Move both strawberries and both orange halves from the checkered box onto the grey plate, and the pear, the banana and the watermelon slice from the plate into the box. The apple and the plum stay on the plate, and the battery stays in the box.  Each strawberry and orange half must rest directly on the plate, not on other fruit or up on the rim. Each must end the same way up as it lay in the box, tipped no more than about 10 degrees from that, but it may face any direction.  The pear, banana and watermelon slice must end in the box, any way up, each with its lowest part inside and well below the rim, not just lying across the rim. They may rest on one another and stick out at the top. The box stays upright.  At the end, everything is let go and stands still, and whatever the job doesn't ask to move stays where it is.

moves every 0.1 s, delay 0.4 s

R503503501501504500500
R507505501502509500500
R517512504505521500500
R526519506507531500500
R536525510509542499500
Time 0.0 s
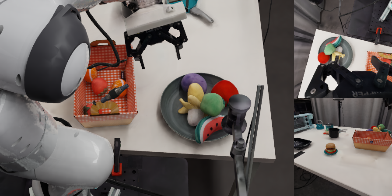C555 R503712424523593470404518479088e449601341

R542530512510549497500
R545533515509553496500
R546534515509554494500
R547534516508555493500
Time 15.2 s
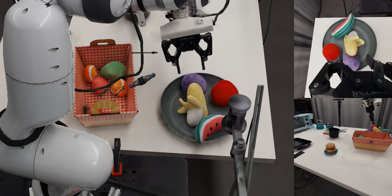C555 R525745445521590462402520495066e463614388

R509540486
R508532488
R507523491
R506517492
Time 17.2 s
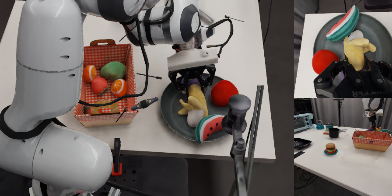C555 R530766437520591462402519495041e468621395

R483436521500502500490
R479424526500504500490
R465426519505516502490
R451434511510528505490
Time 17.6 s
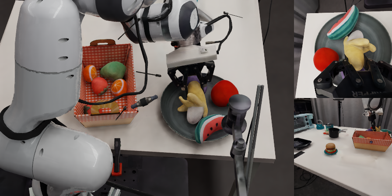C555 R529762439520591463402520495041e466619394

R441451497515539505490
R436465486518545504490
R432476477520548502490
R430482473521550500490
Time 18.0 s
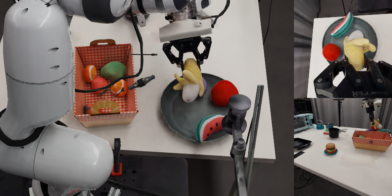C555 R524743446519592465402522503041e462613385

R429484473522551496490
R429483473522551494490
R430482473521550491490
R433482473520549489490
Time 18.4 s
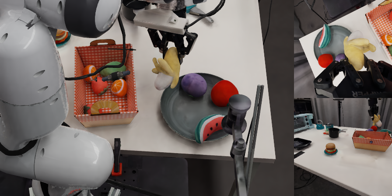C555 R507733444504598478417515554041e457605368

R444483474516543488490
R456485475513537488490
R472487480509528491490
R484490485506520493490
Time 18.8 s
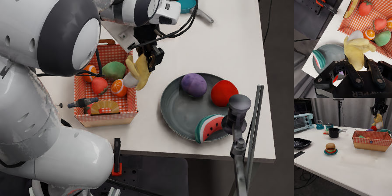C555 R490730439505600494451508587041e451601349

R495492491504512495490
R501494495502507497490
R504496498501504498490
R504497499
